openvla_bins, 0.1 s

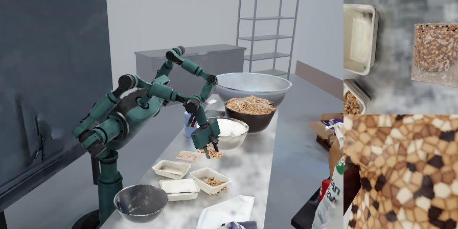R 193 182 1527, 31 89 34, -69 46 -56, 55. L 107 58 1791, -41 91 7, 29 6 96, 86. Base. Camera 876, 0 -94 -34

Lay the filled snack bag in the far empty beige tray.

129 140 126 115 131 135 42 124 134 132 139 132 118 255 128 128 128
